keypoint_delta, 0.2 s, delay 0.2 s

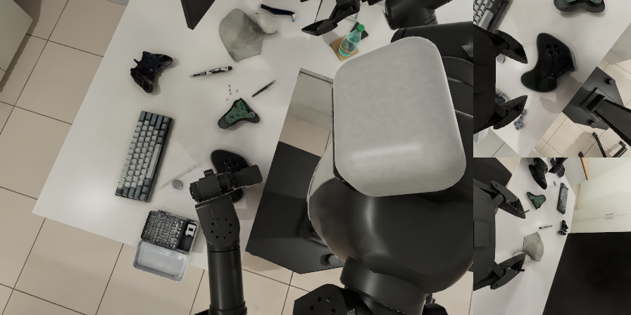R 183 731 573, -81 59 2, 1 -2 100, 92. L -63 902 66, 0 100 0, 31 0 -95, 84. Camera 940, 0 98 20, 100 0 0

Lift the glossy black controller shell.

L499510499498499504501499495
